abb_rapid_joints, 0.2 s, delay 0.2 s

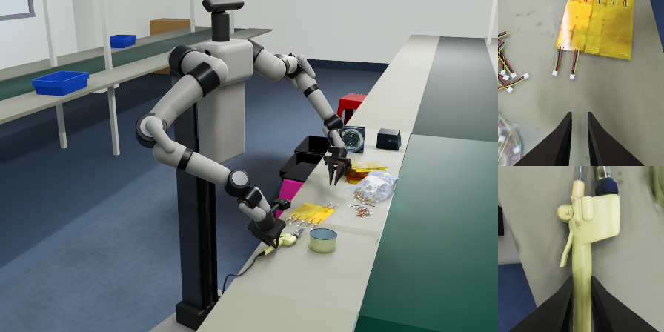R joints 7 64 -26 -117 -13 16 -52, 367 -191 21, 3 42 -91, 100 -7 0, 17. L joints 27 89 -6 -108 24 -21 -44, 327 286 61, 16 -69 -71, -97 -23 0, 15. Torso joints 708. Base. Camera 1158 -1452 818, -54 77 -34, 82 57 0
T_ROB_R: MoveAbsJ [7.2,63.6,-25.6,-117.3,-12.9,16.4,-51.8], vmax, fine, tool0;
T_ROB_R: g_MoveTo 16.9;
T_ROB_L: MoveAbsJ [27.4,88.7,-6.1,-108.2,23.6,-20.7,-43.7], vmax, fine, tool0;
T_ROB_L: g_MoveTo 14.7;
Set_torso [707.8];
Set_base [0.0,0.0,0.0];

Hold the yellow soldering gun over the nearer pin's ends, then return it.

T_ROB_R: MoveAbsJ [7.2,63.5,-25.8,-117.2,-13.0,16.4,-51.8], vmax, fine, tool0;
T_ROB_R: g_MoveTo 37.5;
T_ROB_L: g_MoveTo 14.8;
